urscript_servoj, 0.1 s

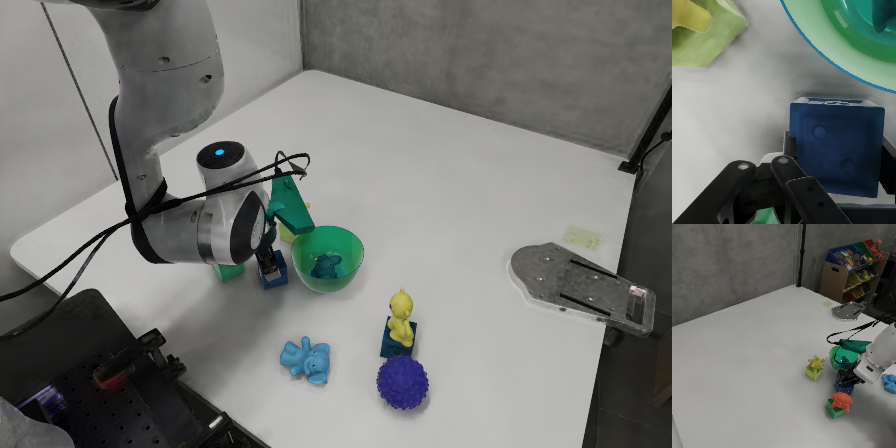R joints 15 44 -5 -136 -26 196 -117, 488 138 46, 23 10 -97, -40 -90 -19, 51. Camera 146 -377 718, 53 51 -68, 69 -72 1
servoj([0.2623, 0.7710, -0.0903, -2.3693, -0.4521, 3.4191, -2.0437])
rq_move(107)

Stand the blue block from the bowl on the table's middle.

servoj([0.2623, 0.7713, -0.0904, -2.3688, -0.4523, 3.4191, -2.0404])
rq_move(223)
